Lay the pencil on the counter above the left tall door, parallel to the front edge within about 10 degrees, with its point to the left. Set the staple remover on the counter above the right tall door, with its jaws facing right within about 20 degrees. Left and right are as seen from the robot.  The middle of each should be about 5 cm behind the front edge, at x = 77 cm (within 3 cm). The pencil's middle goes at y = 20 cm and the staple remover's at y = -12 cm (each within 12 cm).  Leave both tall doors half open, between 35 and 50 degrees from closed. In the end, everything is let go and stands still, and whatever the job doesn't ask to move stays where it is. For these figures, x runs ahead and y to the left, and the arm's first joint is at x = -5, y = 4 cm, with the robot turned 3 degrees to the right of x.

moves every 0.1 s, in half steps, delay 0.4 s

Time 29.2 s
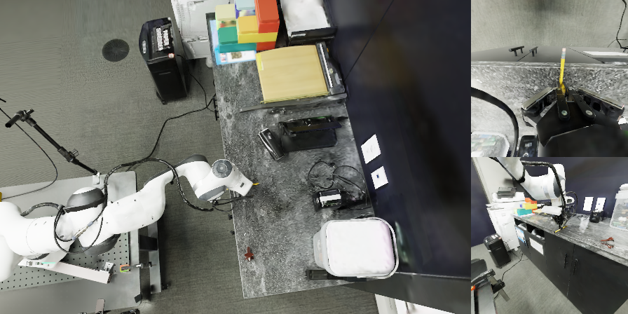C572 R503853329517598503483500598007e386758280

R493474497
R493480497
R494482499
R494482499
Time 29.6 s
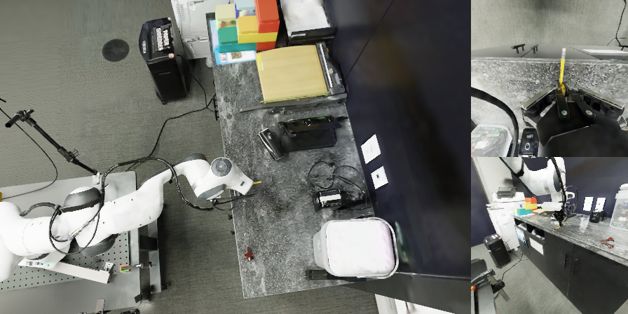C572 R504847329519598504482500598007e385755280

R496480501
R498480501
R498484501
R503492500
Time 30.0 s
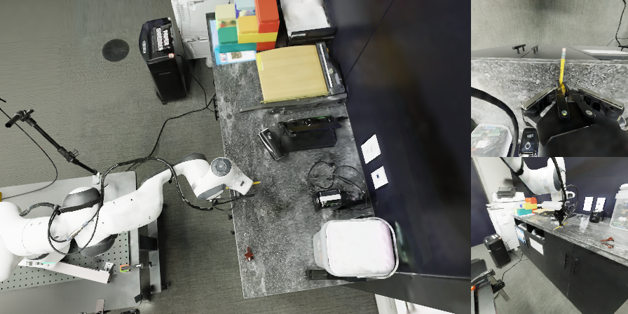C572 R504847329519598503482500598007e385754279

hold
R504504499
R504504499
R504504502
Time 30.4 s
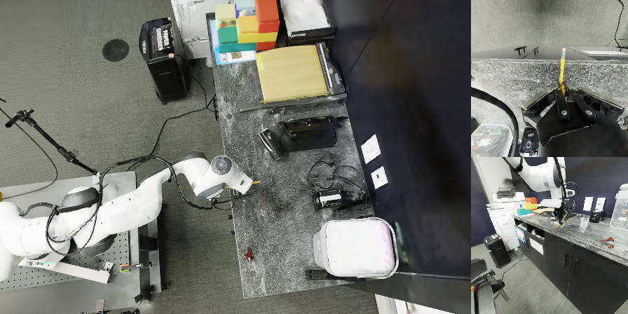C572 R503844329517598503483500599007e385753279

R504504502
R504504502
R504504502
R504504502
R504504502
R504502502
R504502502
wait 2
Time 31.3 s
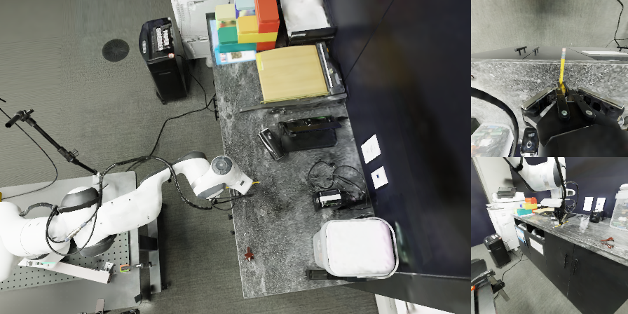C572 R503844328517599503484500599007e385753279

hold
hold
hold
R501498502498496501494
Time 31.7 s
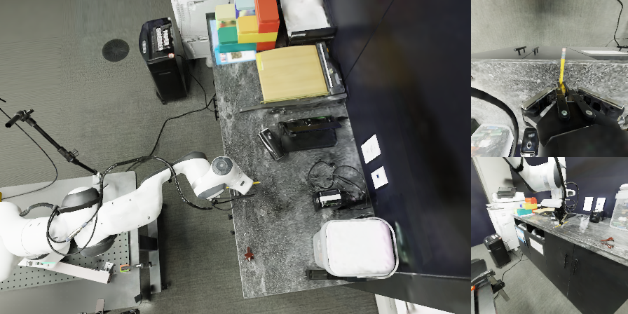C572 R503844329517599503484500599007e385753279

R500496500498492501494
R500492500498484501494
R499490498498476501494
R496484498497464502494
R495480496497456502494
R495478494497450502494
R496476491497448502494
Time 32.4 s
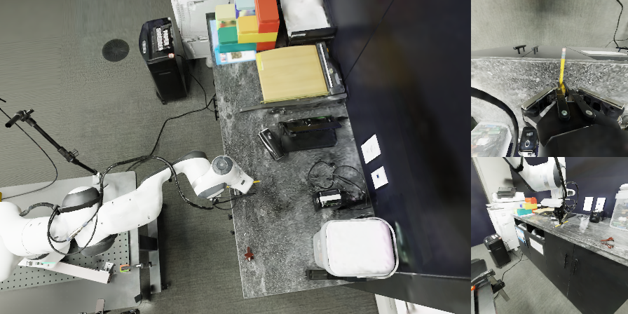C572 R504844329517598503482500598007e385754280

R496480491496446501494
R496484491496444501494
R494490492496442501494
R495496494496442498494
